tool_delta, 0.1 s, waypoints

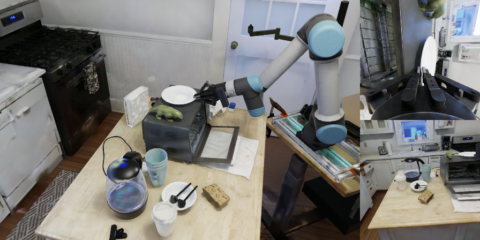R 82 716 1189, -87 41 28, -39 -91 13, 4. Camera 951, 0 58 81, 100 0 0

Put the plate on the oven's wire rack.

R500511495501500500497
